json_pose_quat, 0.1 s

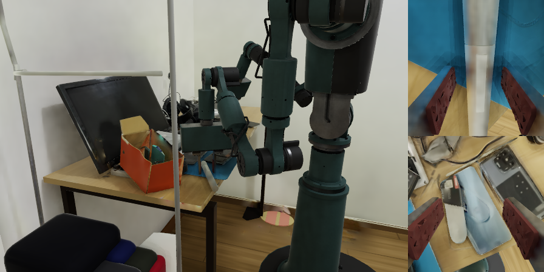R 433 -131 114, 40 -9 -91, -23 -97 0, 48. L 308 251 16, 0 0 -100, -76 -65 0, 36. Camera -93 964 381, 48 -83 -30, -87 -50 0
{"right": {"position": [0.433, -0.131, 0.114], "rotation": [0.024, 0.971, -0.113, 0.208], "gripper": 0.048}, "left": {"position": [0.308, 0.251, 0.016], "rotation": [0.002, 0.909, -0.417, -0.001], "gripper": 0.036}}

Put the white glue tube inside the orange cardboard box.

{"right": {"gripper": 0.049}, "left": {"position": [0.310, 0.251, 0.035]}}
